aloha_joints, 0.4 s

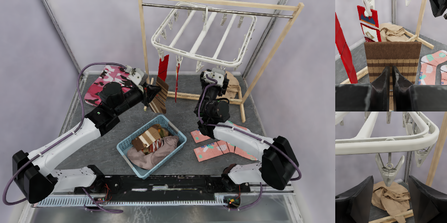R joints 41 73 48 71 60 -46, 335 -220 402, 84 -41 35, -46 -89 6, 49. L joints -40 65 58 11 10 0, 288 22 365, 63 -77 5, -77 -63 1, 2. Camera -193 1 891, 57 -2 -82, -1 -100 2
[-0.695, 1.133, 1.007, 0.184, 0.180, -0.003, 0.03, 0.721, 1.282, 0.840, 1.246, 1.045, -0.796, 0.57]

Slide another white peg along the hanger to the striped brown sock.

[-0.695, 1.133, 1.007, 0.184, 0.180, -0.003, 0.00, 0.647, 1.283, 0.930, 1.085, 0.989, -0.682, 0.27]
